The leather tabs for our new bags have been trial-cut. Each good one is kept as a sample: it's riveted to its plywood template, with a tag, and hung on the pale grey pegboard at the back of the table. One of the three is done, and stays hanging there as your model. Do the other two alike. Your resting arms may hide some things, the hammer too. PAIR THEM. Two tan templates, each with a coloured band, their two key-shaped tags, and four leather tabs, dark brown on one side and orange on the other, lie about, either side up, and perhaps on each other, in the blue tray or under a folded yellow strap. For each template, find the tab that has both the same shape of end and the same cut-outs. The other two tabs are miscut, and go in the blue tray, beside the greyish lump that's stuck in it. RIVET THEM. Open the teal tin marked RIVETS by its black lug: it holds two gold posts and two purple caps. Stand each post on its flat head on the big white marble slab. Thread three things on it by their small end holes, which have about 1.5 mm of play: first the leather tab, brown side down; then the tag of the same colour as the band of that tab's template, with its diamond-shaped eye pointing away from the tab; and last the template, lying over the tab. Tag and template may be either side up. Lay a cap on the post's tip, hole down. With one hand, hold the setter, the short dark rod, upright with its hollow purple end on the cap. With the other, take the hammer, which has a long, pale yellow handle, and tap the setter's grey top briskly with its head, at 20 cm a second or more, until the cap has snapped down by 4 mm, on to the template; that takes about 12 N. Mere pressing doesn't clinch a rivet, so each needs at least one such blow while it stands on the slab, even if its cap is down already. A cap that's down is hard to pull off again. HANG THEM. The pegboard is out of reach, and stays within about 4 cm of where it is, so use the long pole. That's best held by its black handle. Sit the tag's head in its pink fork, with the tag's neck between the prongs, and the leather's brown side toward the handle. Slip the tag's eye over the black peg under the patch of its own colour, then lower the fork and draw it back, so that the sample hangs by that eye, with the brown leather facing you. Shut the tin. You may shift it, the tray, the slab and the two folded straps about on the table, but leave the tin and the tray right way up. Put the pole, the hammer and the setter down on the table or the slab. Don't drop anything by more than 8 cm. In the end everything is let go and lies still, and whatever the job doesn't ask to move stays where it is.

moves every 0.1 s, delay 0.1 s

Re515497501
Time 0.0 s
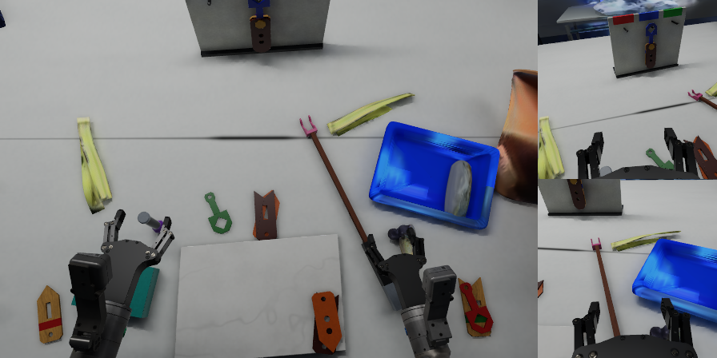C572 R557684280485528595599500516072e573677138 L447651282515526596599502484073e431678154

Re529493502
Re535490503
Re534488505
Re533486506
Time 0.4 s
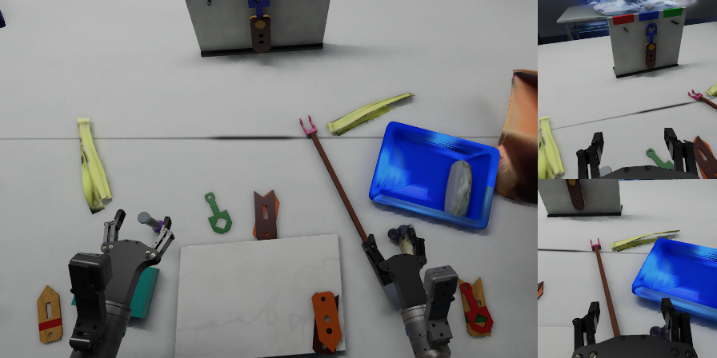C572 R557684280485528595599501515072e582674139 L447651282515526596599502484073e431678154

Re532485508
Re536481510
R502503499e539477511
R503504499e539474513
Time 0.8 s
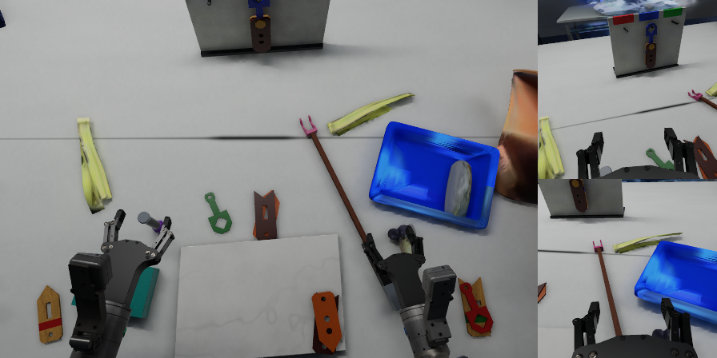C572 R556683281484527595599500516072e593669142 L447651282515526596599502484073e431678154

R504505498e538472515
R505505498e537469516
R506505498e535467518
R507505498e533465519
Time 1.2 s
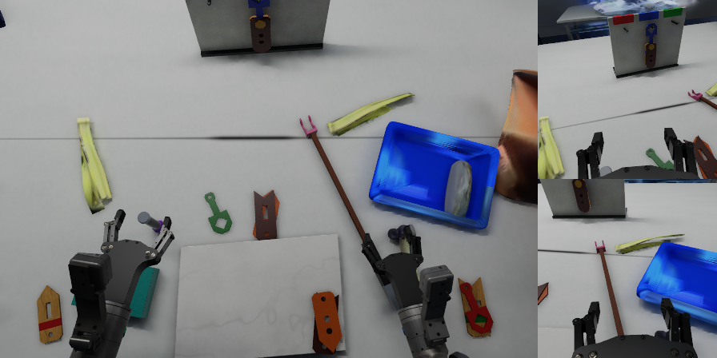C572 R555683281483526595598500517072e604660147 L447651282515526596599502484073e431678154

R508505498e530464520
R509505498e528462522
R510505498e525461523
R511505499e522460523
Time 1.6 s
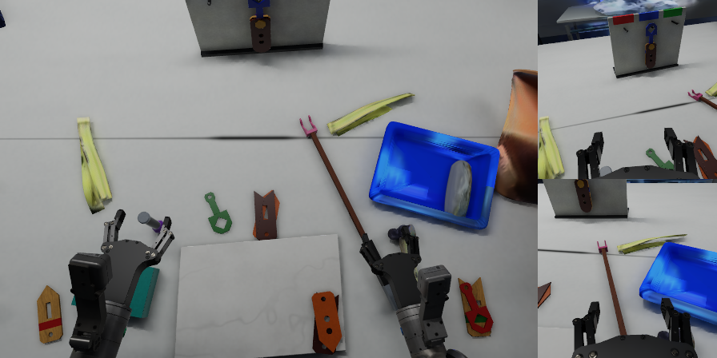C572 R554683281483526595598500518072e611651154 L447651282515526596599502484073e431678154

R512505499499503499500e519459524
R514505499499503499500e516458525
R513505498499503500500e514458525
R513504499
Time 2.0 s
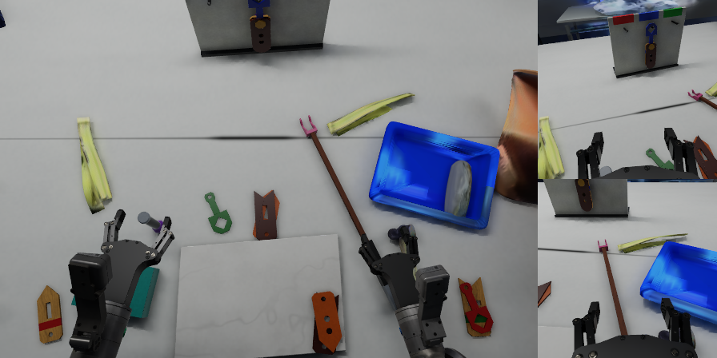C572 R553683281482526595598500519072e615643160 L447651282515526596599502484073e431678154

R517504499499503500500
R517506498498504500500e508476511
R516506498498504500500e507477511
R517504499499504499500
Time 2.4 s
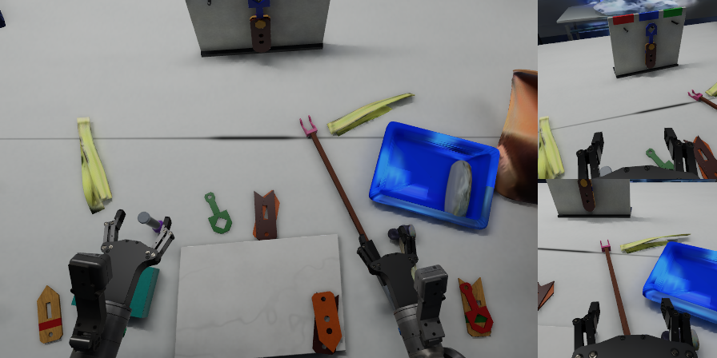C572 R552683281481527595598500520072e616639163 L447651282515526596599502484073e431678154

R519505499499504499500
R519506498498504500500
R513505498498503500500
R507506497
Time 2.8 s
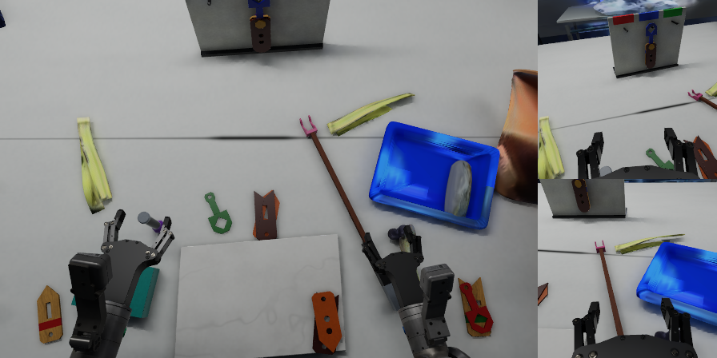C572 R556683281484527595599500516072e617636164 L447651282515526596599502484073e431678154

R502505497
R501503498
R501501499
hold
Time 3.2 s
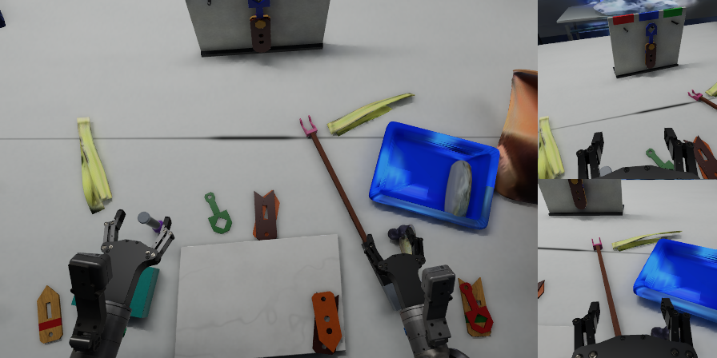C572 R557684281485528595599500516072e618635164 L447651282515526596599502484073e431678154

hold
hold
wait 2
R491503503497500500486 L495506494499500500460
R482505505494501500486 L490512487498500500460
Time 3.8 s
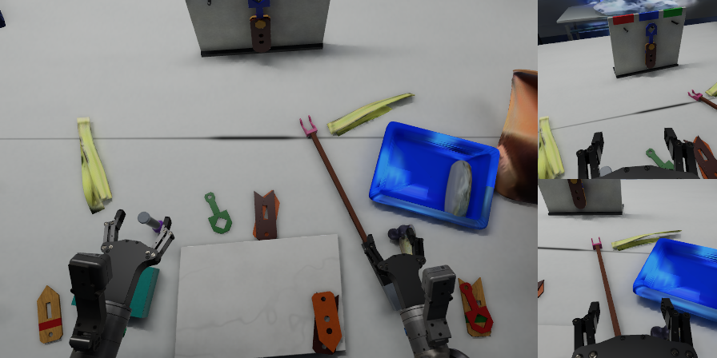C572 R556685281485530594599500515068e616636166 L446652282515526595599502484061e430678151

R461508512488501499491 L479526473496500501460
R446511517484502499500 L472537462494500501467
R435508521486502500500 L466544456492500501479
R435510522487502499500 L465544454492500501491
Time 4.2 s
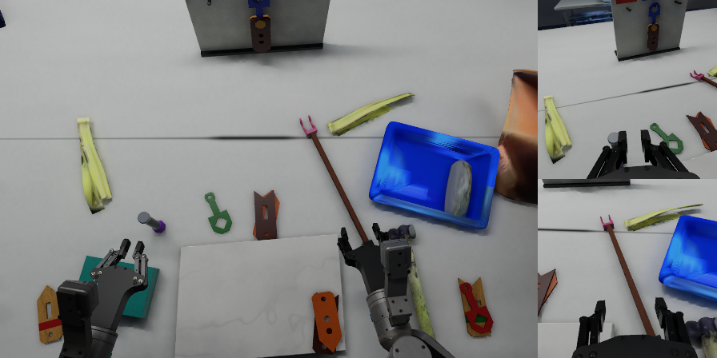C572 R537691286489550586599502511059e604641178 L437664268516533593598501482009e425678137

R434511522490502499500 L463545454492500502500
R434511522493502499500 L464546453492500502500
R436514520496502498500 L464546453491499502500
R437514520499502498500 L465546452491500501500
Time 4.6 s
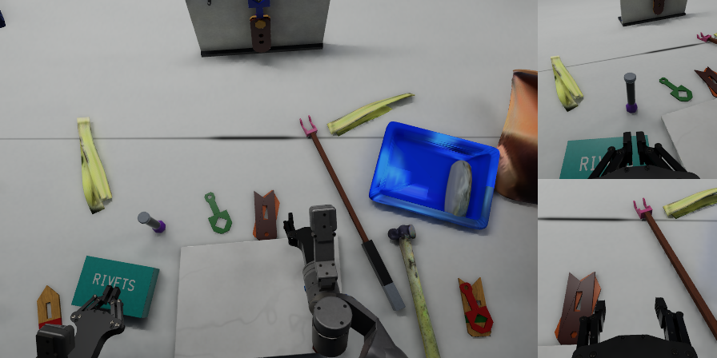C572 R511696295493559580600501508059e580645192 L423682250516543589598501482007e420673115

R449515515 L465545453492500501500
R462515511501502499500 L463547453492499502500
R484513506 L476540470494500501500
R493510501 L487533487496500500500e495493493
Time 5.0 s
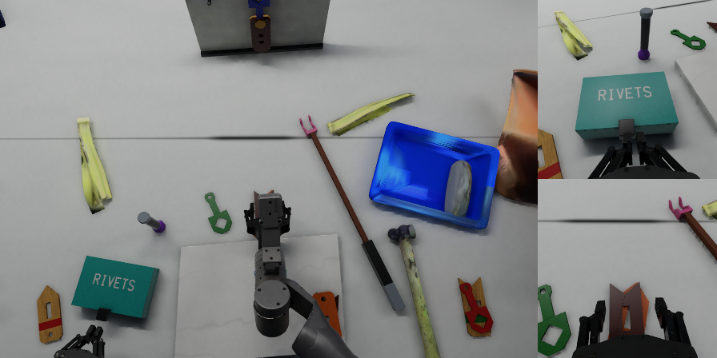C572 R494702299495559581600500506059e561646197 L410699234515551585598501482007e418666101

R502507501 L496520498
R500504499 L500513500
R500502499 L500505501
R500502499
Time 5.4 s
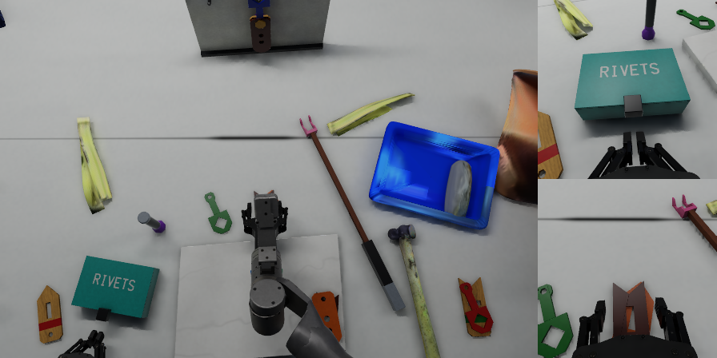C572 R495703300496559581600499506059e558647197 L409705233516552584598500481007e418665100

R499502499
R499502499
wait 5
R500507504 L502504503
R500514507501500499500 L503508506
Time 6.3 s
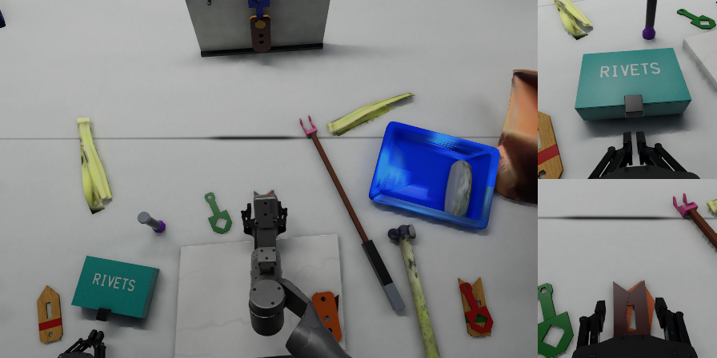C572 R494704300495559581600499506059e557647196 L409705234516552584598501481007e418665101

R501517506 L504512512
R500518504 L505514516
R501512502 L504499513498500500500
R501508500 L502484508497500501500
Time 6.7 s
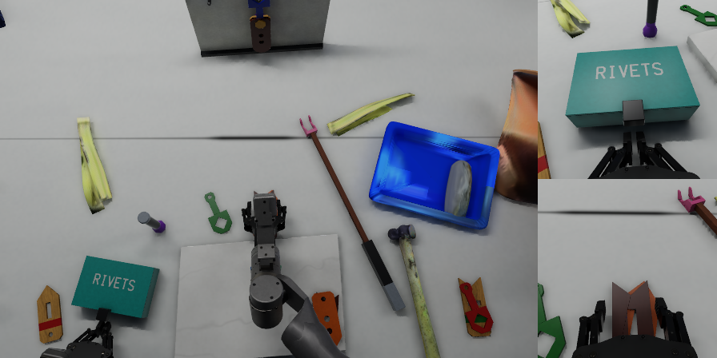C572 R494710302496558581600498506059e553647196 L411710238516554583598500481007e416667106

R500503501 L501470508496500502500
L501467507493500501500
L502463512494500502500
L501464515494500502500
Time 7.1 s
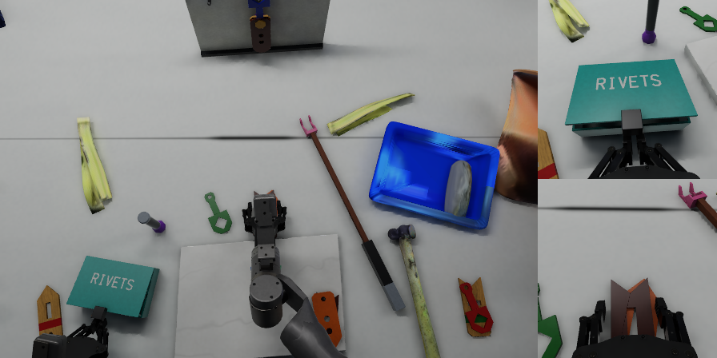C572 R494711302496558581600498506059e552648196 L411699241514563577598500482007e411668114

L503466519493500502500
L504468522493500502500
L506471526494501501500
L503476526493501503500
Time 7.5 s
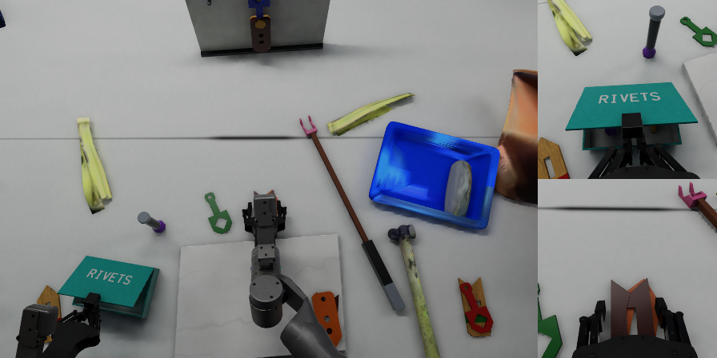C572 R494711302496558581600498506059e552648196 L414686249514570570598499482007e400664130

L501482527490500504500e441438550
L501483531488500504500e453438558
L498486534487500505500e469443563
L498490535488500505500e484451561
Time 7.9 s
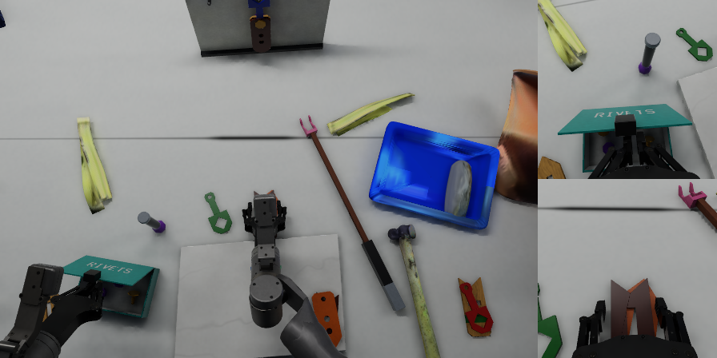C572 R494711302496558581600498506059e552647196 L417681260513580559598498481006e385647148

L498496531491499505500
Re502496503 L502497528493500503500
Re502495503 L505498520495501501500e503478529
R502499500 L503498513497500501500
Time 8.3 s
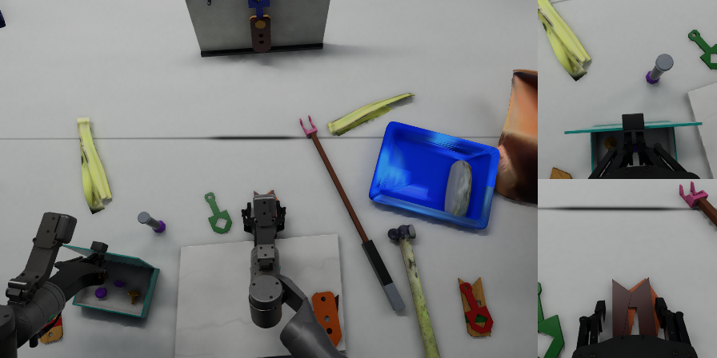C572 R494711302496558581600498506059e552647196 L417680270509586549598500481006e383635165

R502501500 L501499506
L503500502
L502500500
L502501500
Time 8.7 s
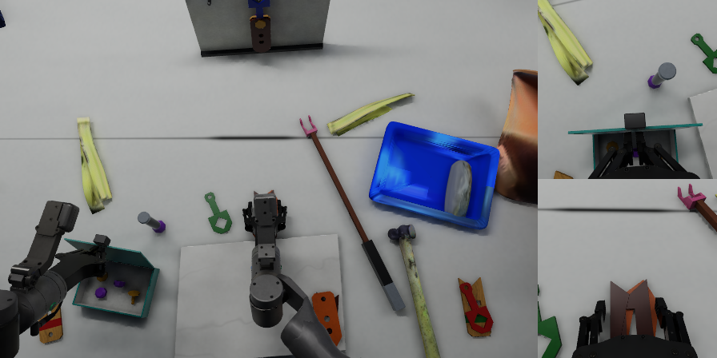C572 R494711302497558581600498506059e552647196 L416680272508587549598501482006e384632168

L502501499
L502501499
L502500499
L502500500
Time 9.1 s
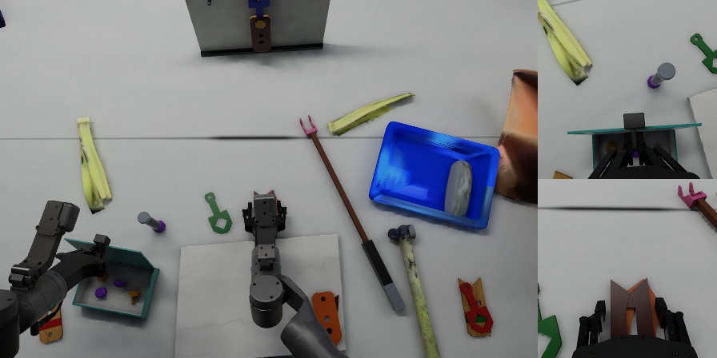C572 R494711302496558581600498506059e552646196 L417680272508587549598501482006e384632168

L501500500
hold
hold
hold
R500500500500500500460 L498501491500501500512
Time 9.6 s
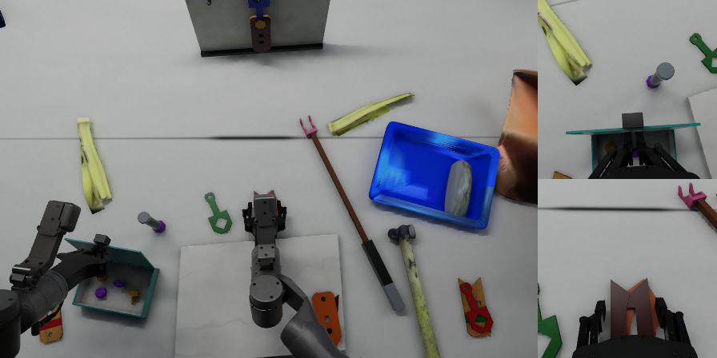C572 R494711302496558581600498506059e552646196 L417680272508587549598501482006e383632167

R500500500500500500460 L497501482500501500512
R500500500500500500460 L494518472498510501508
R500500500500500500460 L493534465497519501500e482476470
R500490501500500500460 L492542463495520501500e484473473
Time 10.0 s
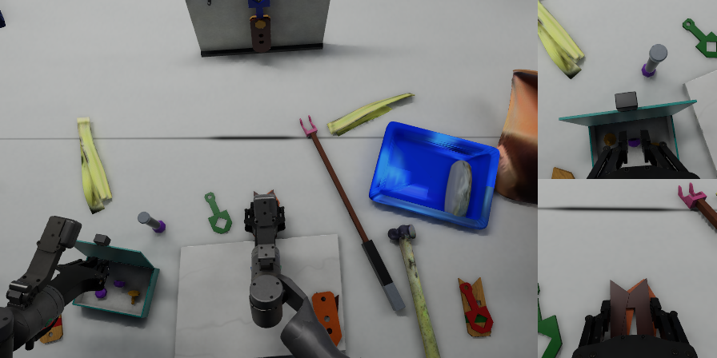C572 R494711302496558581600498506047e553646197 L417685263515587546595500469017e379629161

R500481502 L491541465495520502500e489479480
R512467506501501500490 L494526477497513501500
R525458508501502500490 L496514488499507501500
R545462512502504500490 L497506496
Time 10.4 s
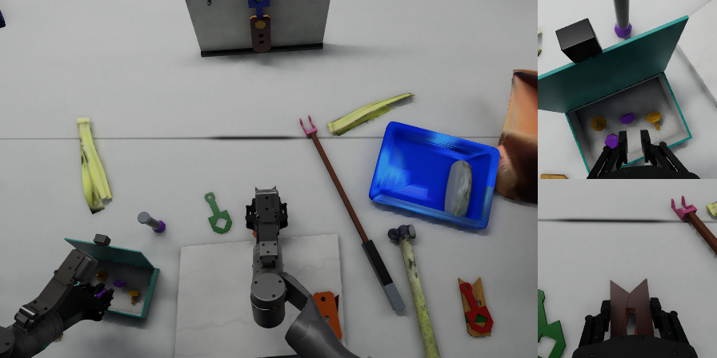C572 R499700304498558581600498504047e560644198 L414697253523589539586500449017e376622155

R555470513503505501490 L498503498
R562476513502506500490
R561475514502507500490
R560477519504509500490
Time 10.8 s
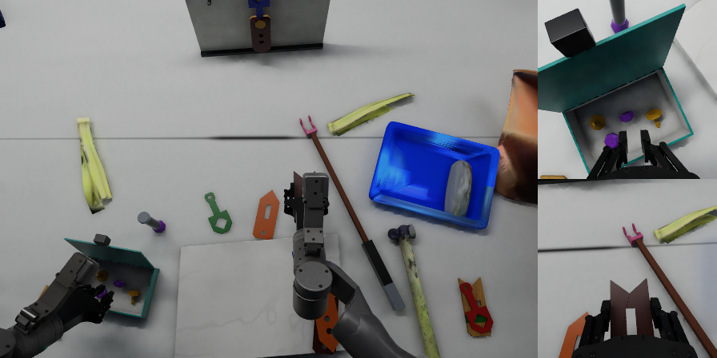C572 R523689309505555583600498496047e575640198 L414698253523589538586500449017e376622154

R561481522504510499490
R561495522504511499490
R563505523504511500490
R564516518502509500490
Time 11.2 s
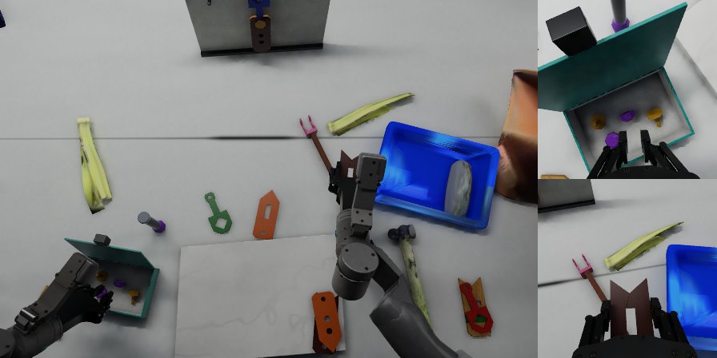C572 R547686318517550585598499481047e581638197 L414698253523589539586501449017e376622154

R566520514502508499490
R567522511502508499490
R565523510501507500490
R550527507500505499490 Le499494502
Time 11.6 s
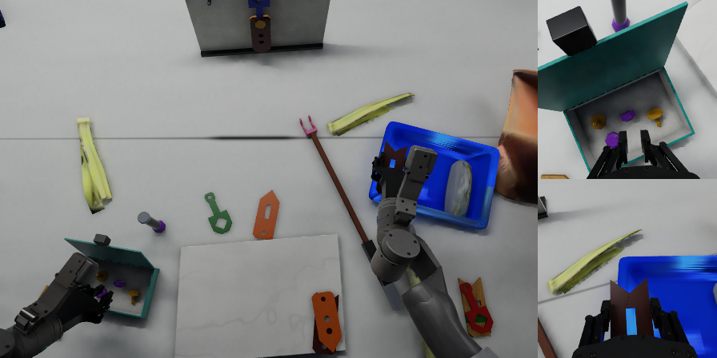C572 R572694324524547585596500472047e582639196 L414698253523589539586501449017e376622154

R534530505500504499490 Le499494502
R512528502 L499498501
R505522500
R501514500
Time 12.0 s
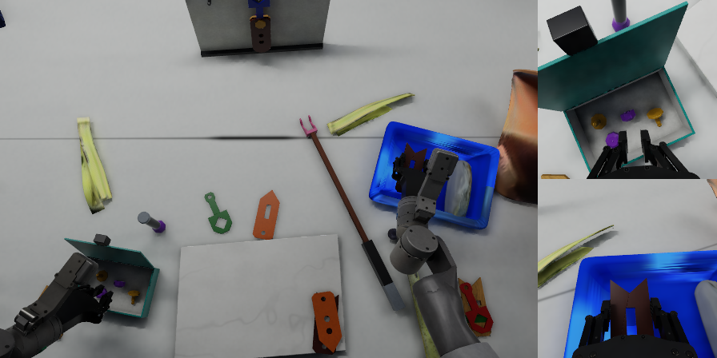C572 R581703326527547584595500469047e576641197 L414698253522590539586501449017e376621155

R501510499
R501505499
R501503499
R500502499
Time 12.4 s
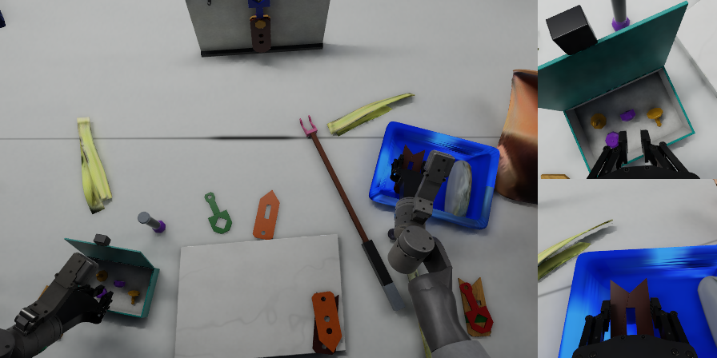C572 R581705326528547584595500469047e573641198 L414698253522590538586501449017e375621155

R500502499
R500502499
R500502499
R500502499
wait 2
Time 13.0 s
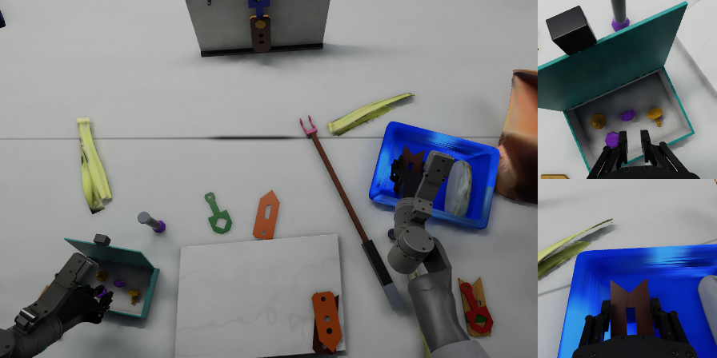C572 R581706326528547584595499469047e573641198 L414698253523590538586501449017e375620154

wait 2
R500500500500500500514 L506502494502493499500
R500500500500500500509 L512504488504485498500
R500500500500500500507 L518508479505481498500
L521509475506478498500
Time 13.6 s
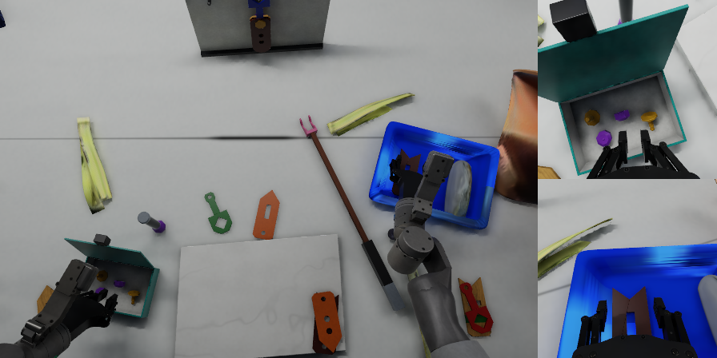C572 R581706326528547584595499469056e573641198 L418699250516586548595501467017e375620151

L516517484503486499500
L511523496500495500500
L506522504
L504519505
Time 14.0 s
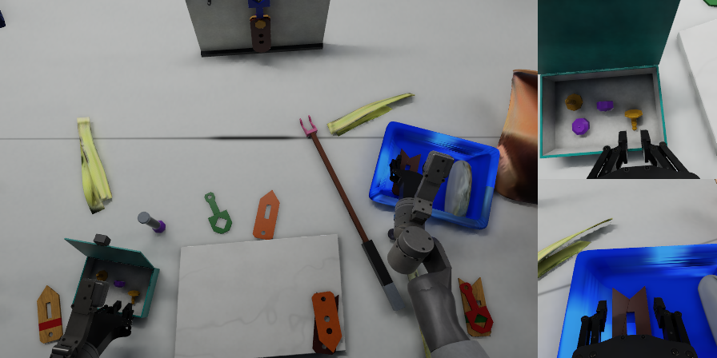C572 R581706326528547584595499469056e573641198 L422705247510584553598501481017e375622150

L502516505
L503514505
L502510504
L502508502
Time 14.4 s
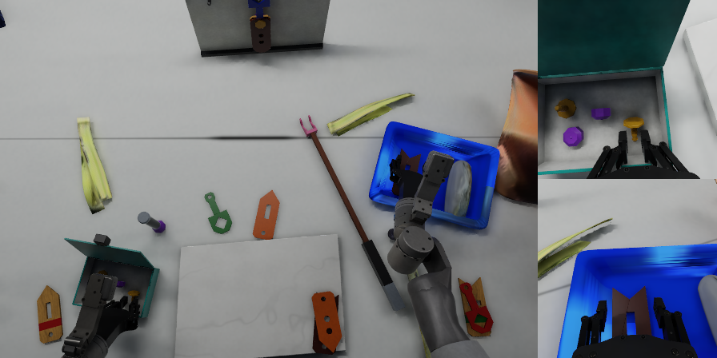C572 R581706326528547584595499469056e573641198 L423710249509585553598501481017e376625152

L501504501
L502502500
L501501500
hold
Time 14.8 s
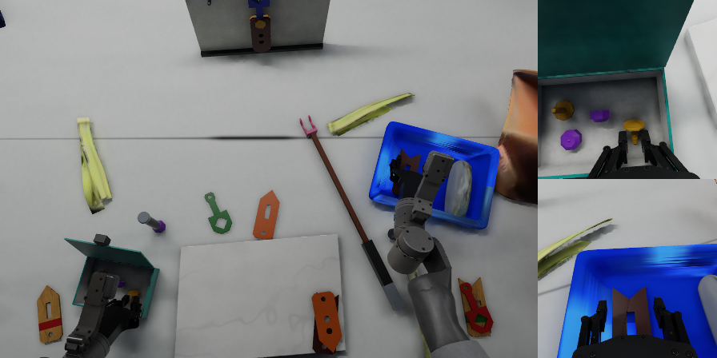C572 R581706326528547584595499469056e574641197 L423711249510585552598501481017e376626153

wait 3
R500490498 L501502499500500499484
R500481497 L501502500500500500484
R492472483494497501500 L499501500500500500493
R483465469488495501500 L499501500500500500494
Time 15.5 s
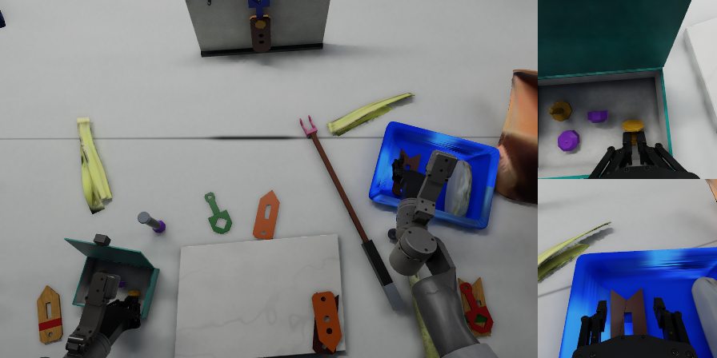C572 R580701322528552581595497469056e582639195 L423712249510584553598500481007e376626153

R474465458485493502500 L499491499500499500494
R467473450482492503500 L499481499500499500494
R465478447481491503500 L505464505507509508494
R466478448482492503500 L510454509513517516494
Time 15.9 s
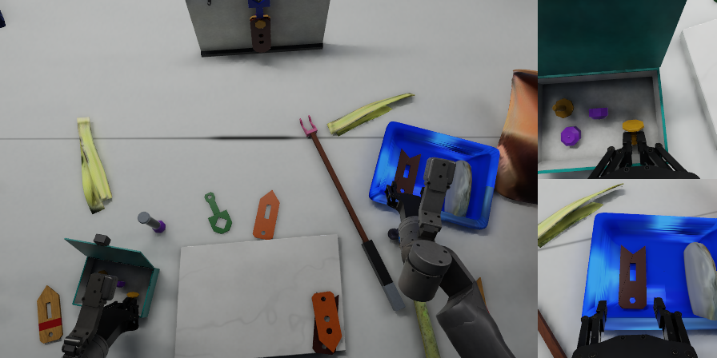C572 R569692300519573565598493480056e598634189 L423705249508583555597506476007e376624152

R467482448485492503500 L521460509519526521494
R467485446487492503500 L525468511524532525494
R468491445489492502500 L529477505523534524494
R467496444492491503500 L528478504524534522494
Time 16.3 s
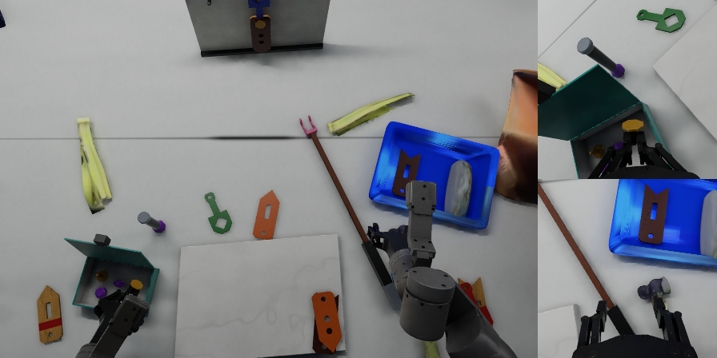C572 R555687278510586550599494491056e604631186 L433689255511563577569551448007e375621150

R467502443494491503500e516488489 L527482503522535521494
R469505443496492503500e515487491 L527486502520537522494
R469508444499492501500 L525489504521536522494
R469511443501492502500 L524492504523534522494
